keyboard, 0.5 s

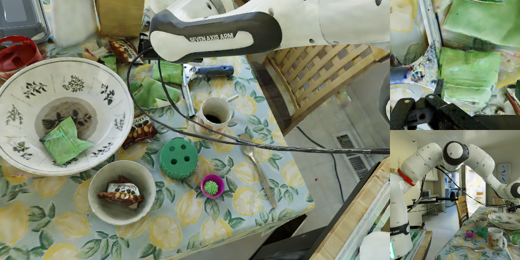R 24 651 550, 0 99 13, -100 1 -7, 83. Camera 720, 15 88 46, 99 -17 0

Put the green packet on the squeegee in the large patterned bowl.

-
